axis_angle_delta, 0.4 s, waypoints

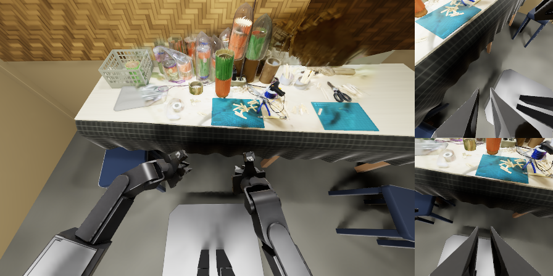R 373 -93 138, 74 10 -67, 13 -99 0, 21. L 393 104 95, 37 -63 -69, -86 -51 0, 20. Base. Camera 221 26 614, 51 0 -86, -1 -100 0

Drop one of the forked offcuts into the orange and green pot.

right position: 0.0 0.0 -0.1; rotation: 0.34 0.35 -0.87 0.3; gripper: 2.1
left position: 0.1 0.0 0.0; rotation: -0.46 0.08 0.88 0.4; gripper: 2.1
base: 1.9 -0.6 -0.1
